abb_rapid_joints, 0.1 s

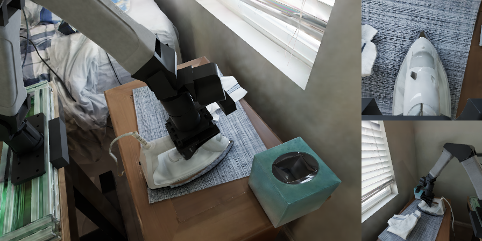R joints -22 121 67 -25 -5 -21, 332 -135 67, 22 0 -97, -1 -100 0, 42. Camera 253 -466 551, 17 65 -74, 91 -38 -13
MoveAbsJ [-21.9,120.6,67.1,-24.6,-4.7,-20.6], vmax, fine, tool0;
g_MoveTo 42.3;

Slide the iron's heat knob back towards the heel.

MoveAbsJ [-22.9,119.5,65.6,-28.2,-4.3,-21.3], vmax, fine, tool0;
g_MoveTo 37.1;
